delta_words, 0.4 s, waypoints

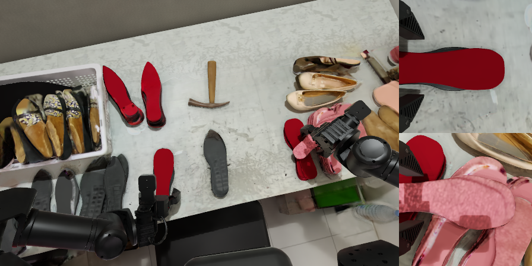R 409 889 174, 11 99 9, 62 0 -78, 71. L -137 935 1, -1 95 31, 100 1 2, 85. Camera 958, 0 97 23, 100 0 0

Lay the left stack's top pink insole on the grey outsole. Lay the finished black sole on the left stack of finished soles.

R down 7 near 1 tipaway 0 close 37 L right 1 down 8 tipaway 0 close 40
